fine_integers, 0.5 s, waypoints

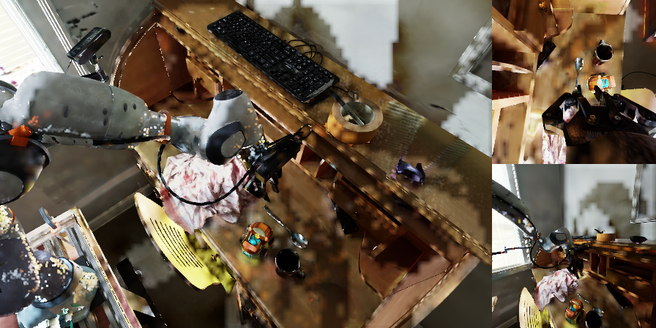R 611 -181 198, 10 -41 -91, -99 -12 -6, 37. Camera 293 -465 978, 35 44 -83, 79 -62 0
61078,-18140,19751,21237,-18983,5238,3676

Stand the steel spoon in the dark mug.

63422,-19074,8804,20475,-18280,5484,3631
